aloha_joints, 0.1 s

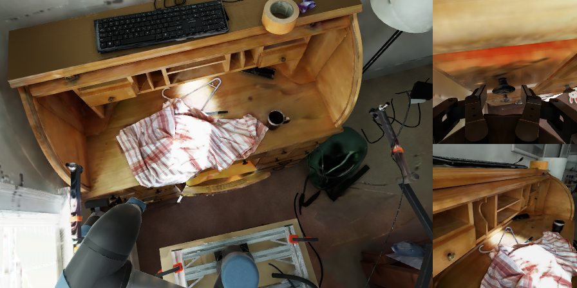R joints -132 -34 107 -184 -119 51, 408 486 67, 56 -8 -82, -14 -99 0, 48. Camera 153 36 1260, 32 -9 -94, -26 -96 0
[-2.296, -0.594, 1.876, -3.212, -2.070, 0.897, 0.56]

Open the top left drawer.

[-2.300, -0.585, 1.874, -3.232, -2.070, 0.889, 0.47]
